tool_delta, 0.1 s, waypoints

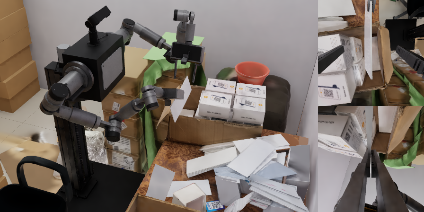R 89 1028 1586, 46 57 68, -89 23 40, 2. L 128 975 1678, -10 96 -25, -93 0 37, 92. Camera 1331, 0 56 83, 100 0 0

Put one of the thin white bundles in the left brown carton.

R490499505494503506498 L500500500
